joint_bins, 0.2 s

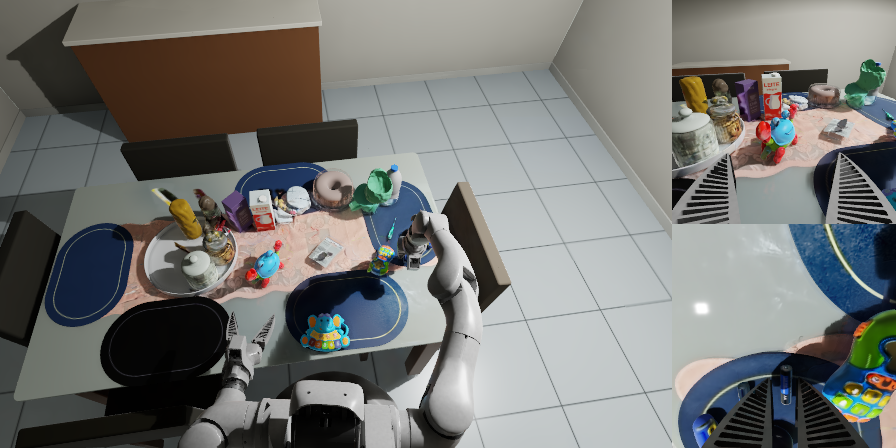R joints 43 -19 -138 -40 -34 48 13, 675 -263 24, 26 0 -97, 2 100 0, 27. L joints 128 -3 -9 -162 -5 16 -5, 341 262 191, 93 0 -36, 0 -100 -1, 119. Camera -91 -25 1380, 56 3 -83, 4 -100 -1

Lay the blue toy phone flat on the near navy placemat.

131 126 128 124 129 129 130 62 128 128 128 128 128 128 128 253
